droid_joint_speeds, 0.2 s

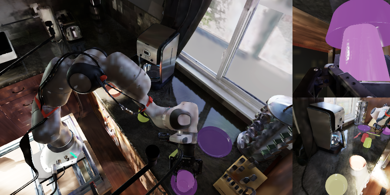R joints -14 32 -27 -107 -49 121 127, 377 -518 82, -53 -62 -58, 76 -65 2, 72. Camera 107 -614 915, 37 54 -76, 82 -57 0

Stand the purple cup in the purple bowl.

[0.03, 0.06, -0.03, 0.02, 0.02, 0.02, 0.02, 0.64]
